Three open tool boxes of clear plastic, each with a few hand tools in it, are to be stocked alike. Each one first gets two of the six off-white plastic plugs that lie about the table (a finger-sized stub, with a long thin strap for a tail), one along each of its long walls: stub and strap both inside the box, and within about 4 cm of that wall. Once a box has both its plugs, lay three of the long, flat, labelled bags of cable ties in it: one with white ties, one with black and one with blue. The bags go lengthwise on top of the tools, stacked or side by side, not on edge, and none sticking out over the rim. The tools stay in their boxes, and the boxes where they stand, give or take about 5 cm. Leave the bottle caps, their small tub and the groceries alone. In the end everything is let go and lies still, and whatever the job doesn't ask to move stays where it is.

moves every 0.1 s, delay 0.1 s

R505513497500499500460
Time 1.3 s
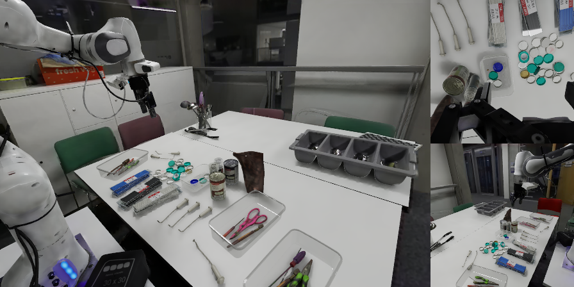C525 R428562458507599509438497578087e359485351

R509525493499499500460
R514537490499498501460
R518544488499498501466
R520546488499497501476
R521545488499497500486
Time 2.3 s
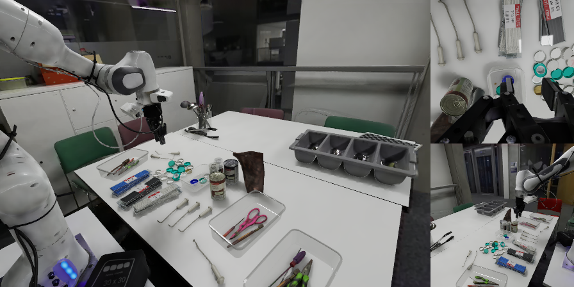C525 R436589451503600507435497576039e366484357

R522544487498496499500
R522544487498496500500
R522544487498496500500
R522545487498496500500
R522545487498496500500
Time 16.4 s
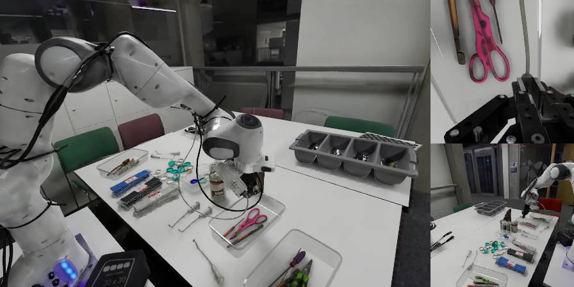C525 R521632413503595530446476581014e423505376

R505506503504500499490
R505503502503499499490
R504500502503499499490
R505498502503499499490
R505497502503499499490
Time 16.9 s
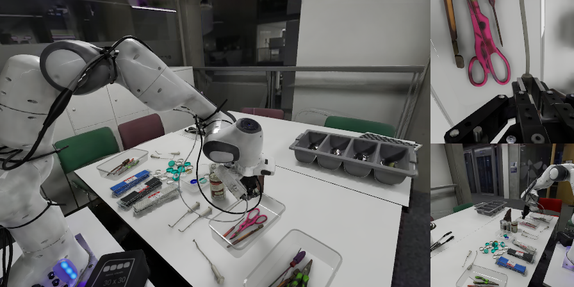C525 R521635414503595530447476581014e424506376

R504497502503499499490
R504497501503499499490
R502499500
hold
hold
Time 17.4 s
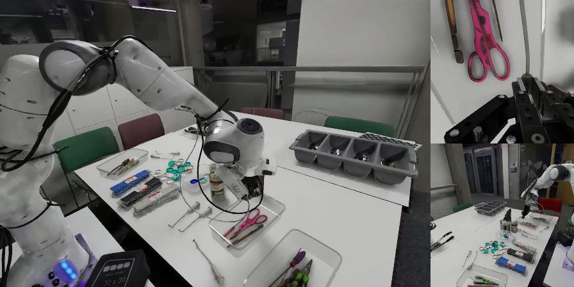C525 R522634414504594533446474580014e425506375

hold
hold
hold
hold
R499513501
R498524502
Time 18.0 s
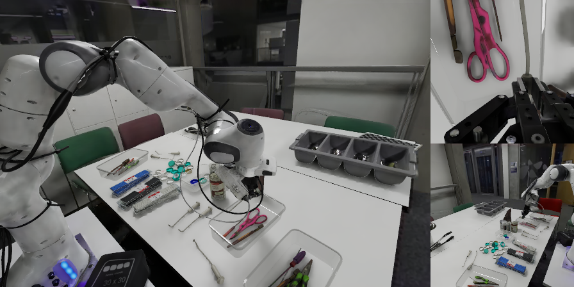C525 R522634414503594533446474580014e425506375

R499525502
R498527503
R499524503
R500521503
R500518503
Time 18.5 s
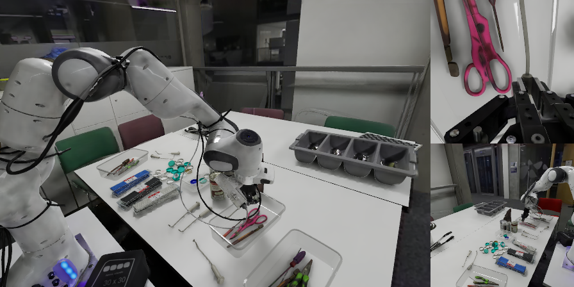C525 R521643415503594533446474580014e428510376

R501513502
R501511501
R501509501
R501507500
R501507501
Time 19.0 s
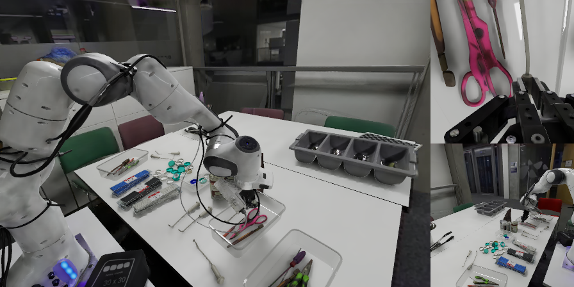C525 R520648416503594533446474580014e431512377

R501507501
R501507501
R501506501
R501504500
R501502500
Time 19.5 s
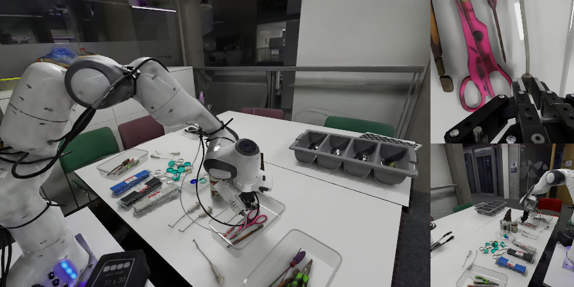C525 R520651417503594533446474580014e431514377

hold
hold
hold
hold
hold
hold
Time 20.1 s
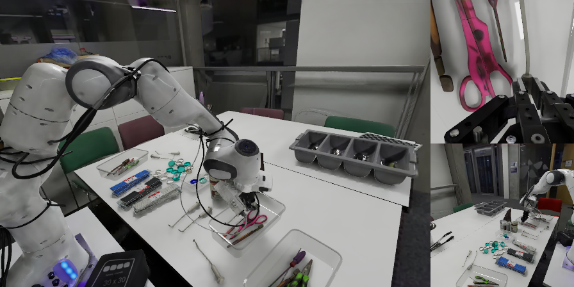C525 R520651417503594533446474580014e432514377

hold
R500500499500499500514
R499500499500499500509
R499500500500499500509
R499500500
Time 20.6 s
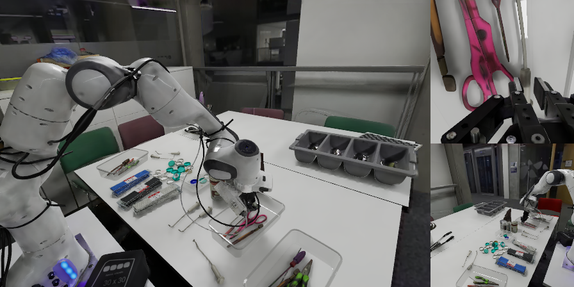C525 R520651417503594533445474580022e432514377

R501484498
R504469495
R501450493497499501500
R495434491495497502500
R482434492493496503500
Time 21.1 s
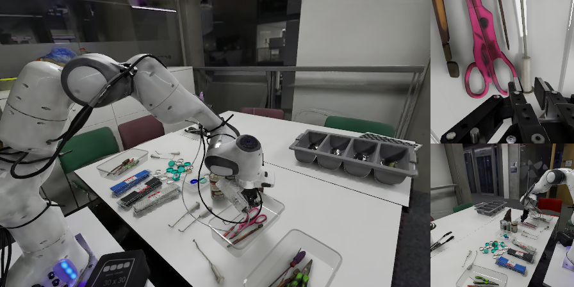C525 R523645417505594534444475579022e430511376

R470440496492497503500
R456455500491497503500
R446468502490497503500
R441478503490497503500
R439483502489497502500
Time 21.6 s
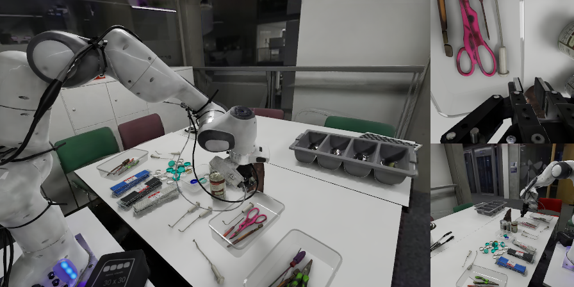C525 R516627419502596528439479577022e418501376

R439487502489498502500
R441490501489498501500
R442492502490498500500
R444495502490498499500
R445498502490498499500
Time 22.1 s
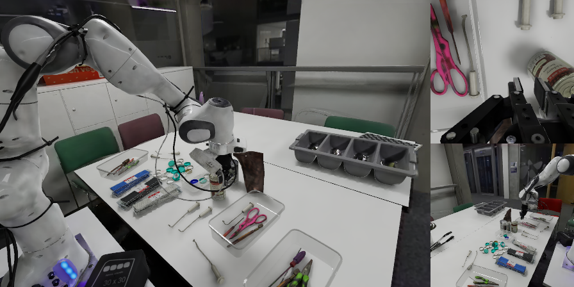C525 R497624425498598519435485575022e407494377

R446501502491498498500
R448506503491498498500
R450510503491499498500
R454516502492499498500
R461520501493499498500
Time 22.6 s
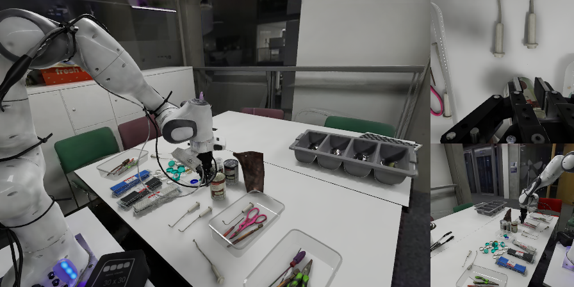C525 R479628430498600510432492573022e400491378

R471516498494500498500
R480517496495500498500
R487517496495500498500
R491518496495500498500
R492518497496501498500
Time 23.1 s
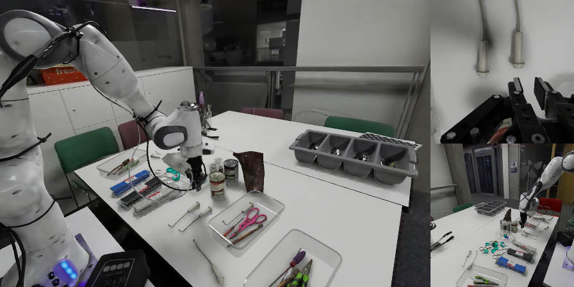C525 R470635431499600505430496571022e399491380

R494515497496501499500
R495512496497501499500
R497511496497501499500
R498510497497501498500
R498510497497500498500
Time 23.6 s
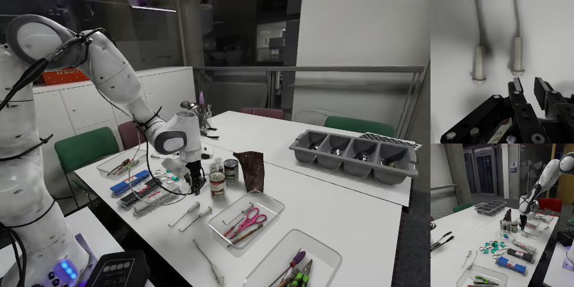C525 R469640431499600503429497571022e401493382

R497510497497500499500
R497507497497501499500
R498504497497501499500
R499502497497501498500
R500500497498501498500
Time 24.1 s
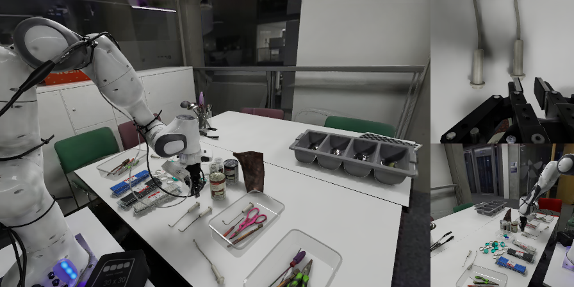C525 R468643431499600502429498570022e403494384

R500500497498501499500
R500500496
R499500496
R499500497
R499500497
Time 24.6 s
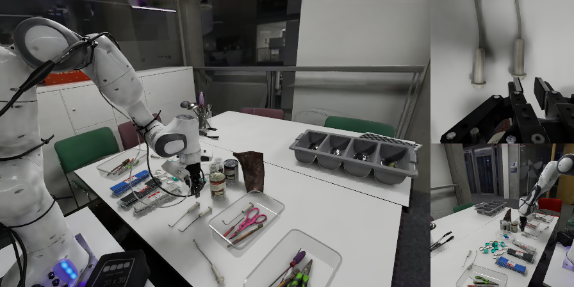C525 R468643431500600501429499571022e403494384

R499500498
R499500498
hold
hold
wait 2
R498501499500500500518
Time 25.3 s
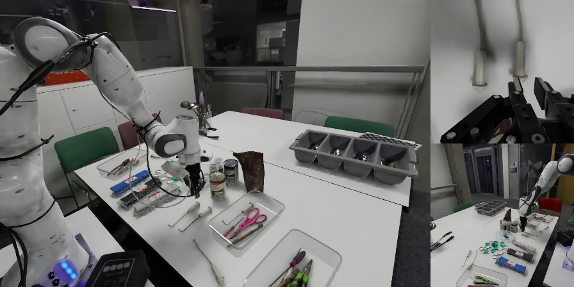C525 R468643430500600500430500571022e403494384

R497504497500500500518
R496506496500500500515
R496507495500500499505
R497508495
R498508496
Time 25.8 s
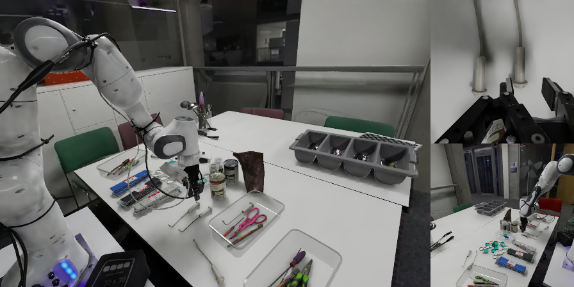C525 R466644429499600500430500571040e403494384

R498508497
R499509498
R500510498
R500511499
R501511499
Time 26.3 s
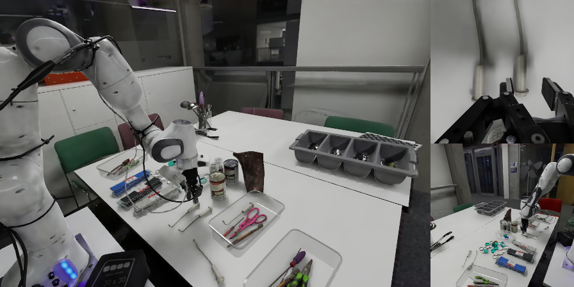C525 R465647427499600500430500571040e403495384

R501512499
R501512499
R501510499
R502510500
R502511500
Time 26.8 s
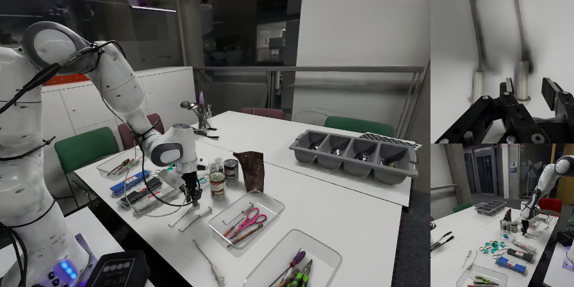C525 R464650426500600499430500571040e405496386

R503511501
R503511501
R503511501
R504510502
R504509502
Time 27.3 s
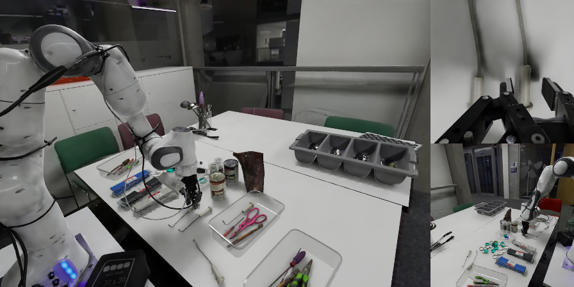C525 R464653426500600499430500571040e407498387

R504506503
R504504503
R505503503
R505502504
R505502504
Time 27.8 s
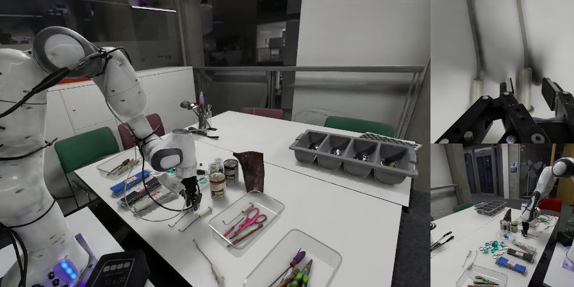C525 R464655426500600499430500571040e408498388

R504502503
R503502503
R502501502
R502501501
hold
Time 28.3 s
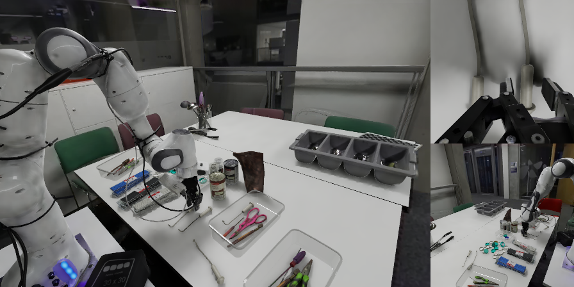C525 R465655426501600500430501571040e408499388

hold
hold
hold
hold
hold
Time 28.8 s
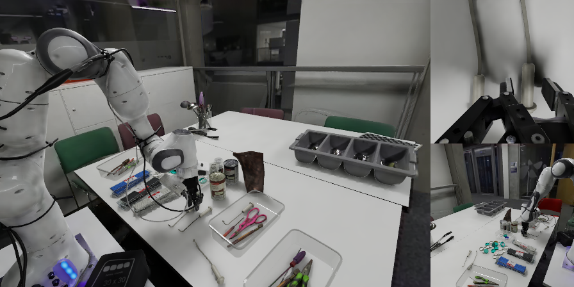C525 R465655426501600500430500571040e409499388

hold
R499499500500501501460
R499499500500501501460
R499499500500500500463
R499499500500500500473
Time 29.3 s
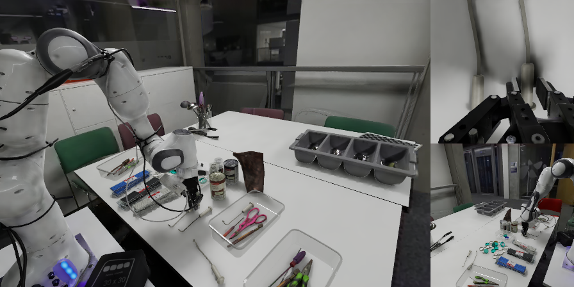C525 R465655426500600500430500571021e409499388

R499499500500500500483
R499499500500500500486
R500483500499500500486
R500467499499500500486
R505449497498501499490
R510436495497501498490
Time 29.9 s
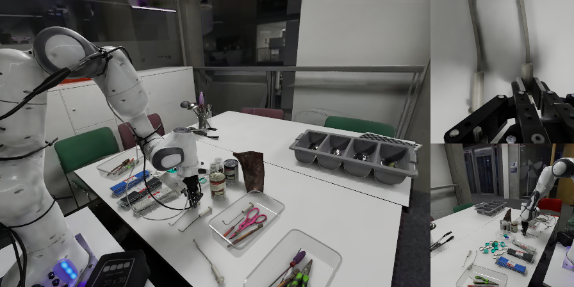C525 R466652427500600501430500571014e407498387

R517437491496501497490
R522443488495502497490
R527456485494502497490
R532466484494502497490
R538475484494502496490
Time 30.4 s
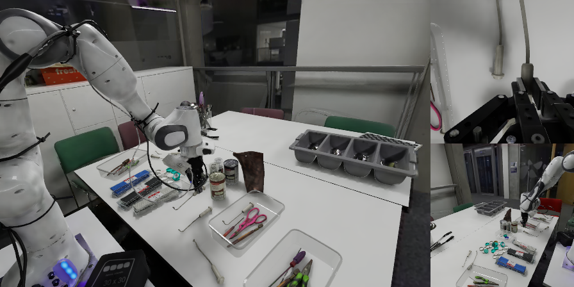C525 R474633426503600499430503571014e398491379

R542481484494503496490
R545486483493503496490
R548491483493503497490
R550496483493503497490
R552500484492502497490
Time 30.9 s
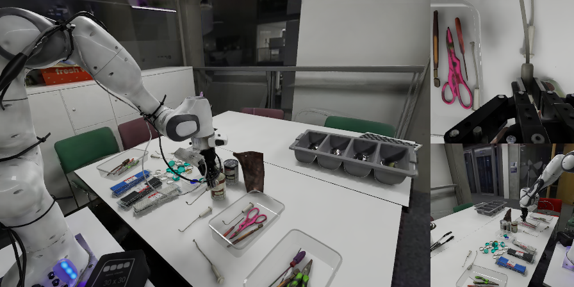C525 R489625421508600496432508573014e400491378

R553502484492502497490
R553504484492501497490
R554505484492501497490
R554505484492501497490
R554505483493501497490
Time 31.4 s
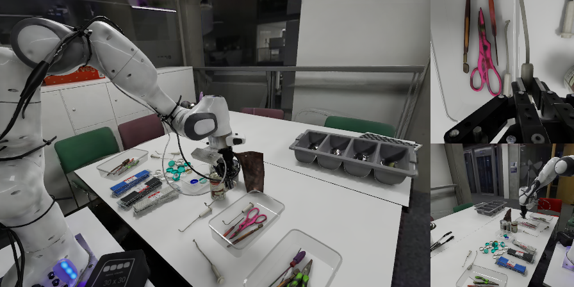C525 R506625416511599491434514574014e409496381

R555506483493501497490
R555508483493500497490
R554509483492500497490
R553513483492500497490
R552517483492500498490
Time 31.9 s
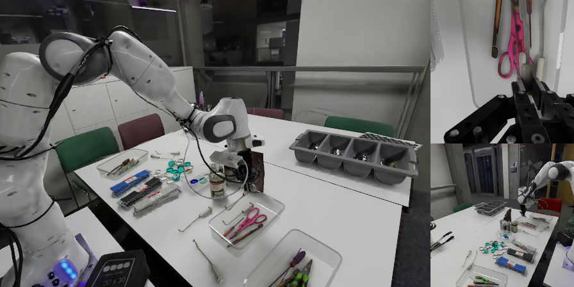C525 R524627411515598487436519575014e418504384

R544527484493500498490
R536535485494500498490
R527539488494499498490
R521537491495499498490
R518532493496499498490
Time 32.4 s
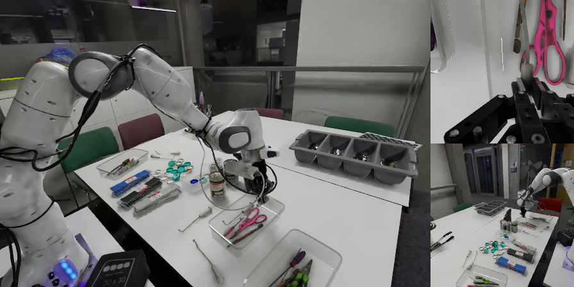C525 R535638407515598483437522575014e428514387

R515520495497499497490
R514515495497499497490
R513512496497499497490
R512510496497499497490
R511510496498499497490
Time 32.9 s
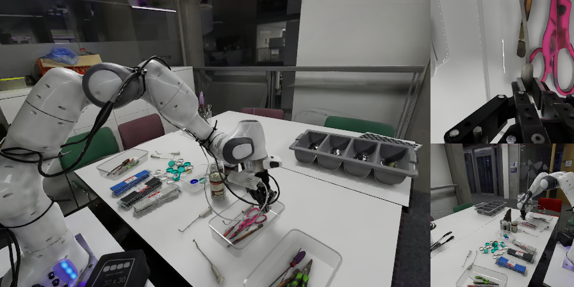C525 R537646405514597482437523574014e432519388

R511510496498499497490
R510508496498499497490
R510507497498499498490
R509506497498499498490
R509506498498499498490
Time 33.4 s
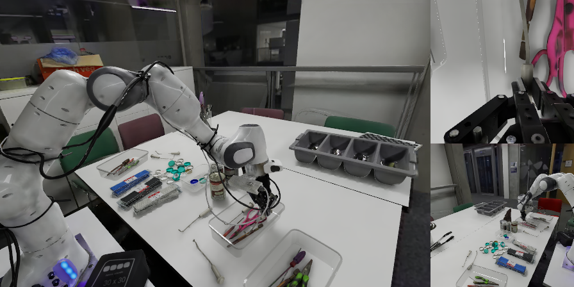C525 R537649404515597482437523574014e433521388

R509506498498499498490
R509504499498498497490
R508503499498498497490
R508501499498499498490
R507500499498499498490
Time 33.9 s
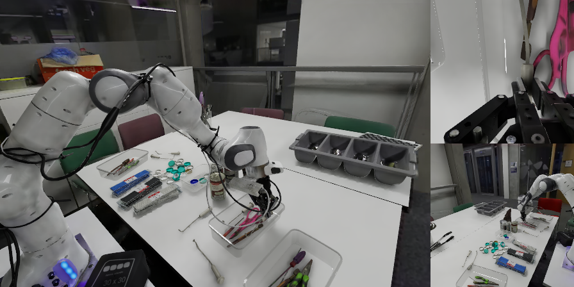C525 R538651404515597482437523574014e434523389

R507500499498499498490
R507500499498499498490
R506500498498499498490
R505501498
R503500498
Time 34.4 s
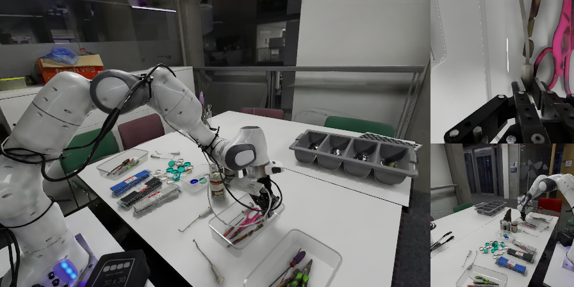C525 R539651404516597482436524573014e434523389

R502500499
hold
hold
hold
hold
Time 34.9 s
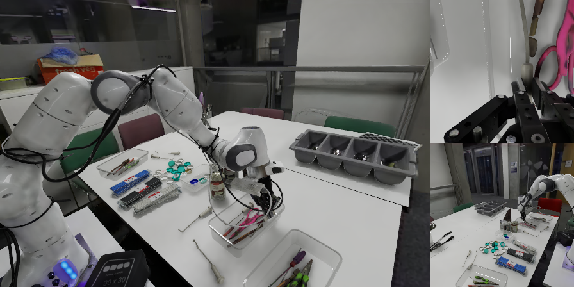C525 R540651404517597481437526573014e435524389

hold
R499500500500500500514
R499500500500500500509
R499499500500500500509
hold
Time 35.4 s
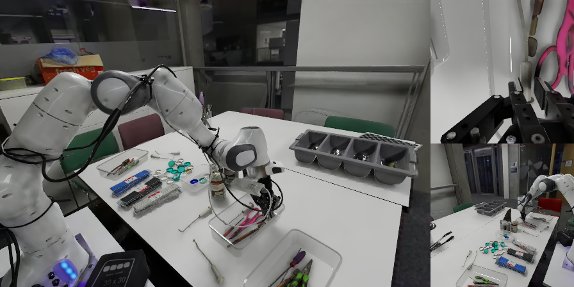C525 R540651404517597481437526573022e434524389

R496484503
R494469505
R488452509501500501500
R480439510502500503500
R468440509502501505500
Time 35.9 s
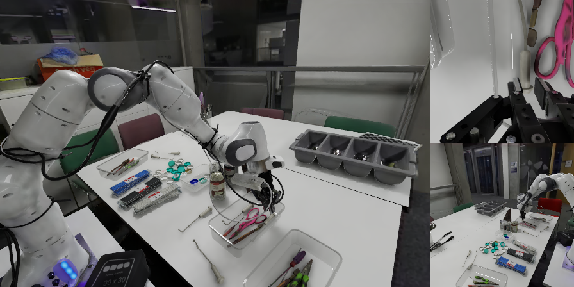C525 R541645406519596482437526573023e432521389

R458446508503501506500
R449457509504500507500
R443466510505500507500
R438475510505501507500
R434479511506501508500
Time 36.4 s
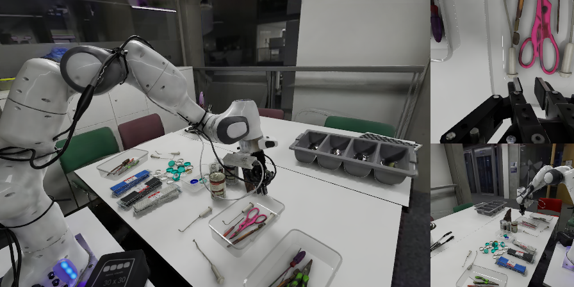C525 R533627410517597484437523574023e423509386

R432484511506501508500
R431487511506501508500
R431490510506502507500
R431493510507502507500
R432496510507502507500
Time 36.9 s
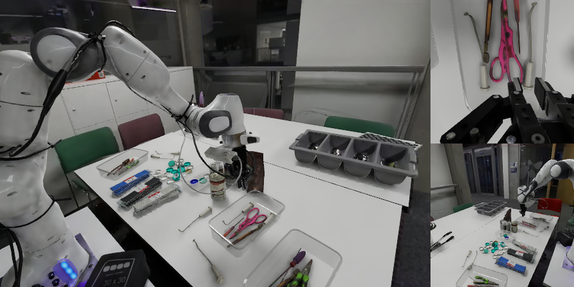C525 R515624414511599488436516575023e413500382

R434498510507501506500
R436501510507501505500
R437504510507501504500
R440510509507501504500
R445513508507501504500
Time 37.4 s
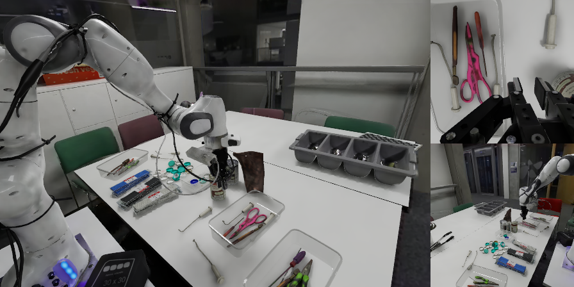C525 R496626418505600493436509576023e405494380

R456511506506501503500
R466513504505501503500
R473513503504501503500
R478513503504501502500
R481512504504501502500
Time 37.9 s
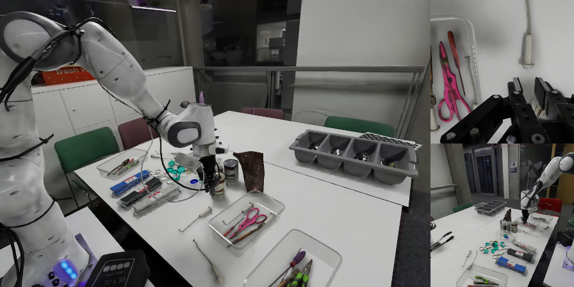C525 R485632419502600496436505577023e403493379

R484511504504501502500
R486510504503501502500
R489510503503500502500
R490511503503500502500
R490512503503500502500
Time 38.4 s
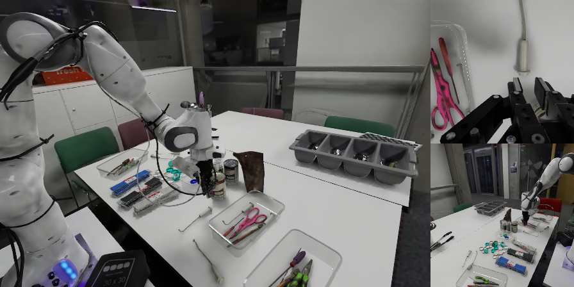C525 R482635420502600497437503577023e403493380

R491511503503500502500
R491508503503499502500
R492505503503499502500
R492503503503499502500
R493502502502499502500
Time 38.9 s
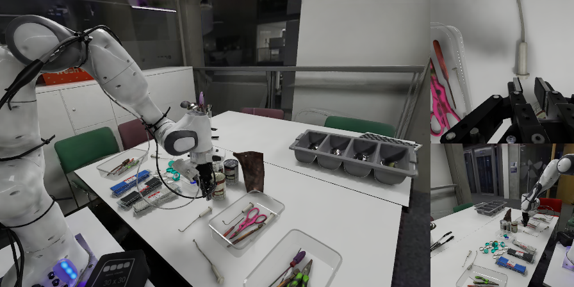C525 R481638420502600498437503578023e405494381

R493501502502499502500
R493501502502499502500
R494501501
R495501500
R498500499
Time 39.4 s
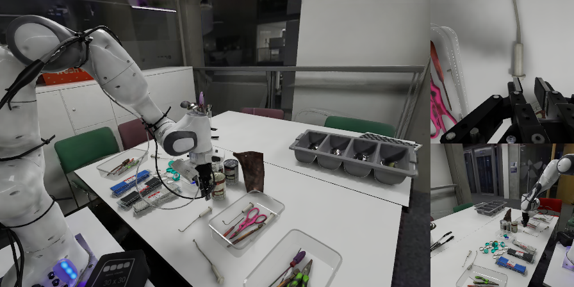C525 R480638421500600499437501577023e405494381

hold
hold
hold
hold
hold
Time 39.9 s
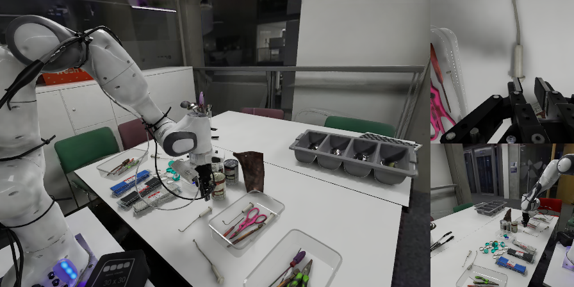C525 R480639420500600500437500577023e405494380

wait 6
R499502499500500500517
R498505498500500500517
R497508497500500500514
R497510497
R498512497
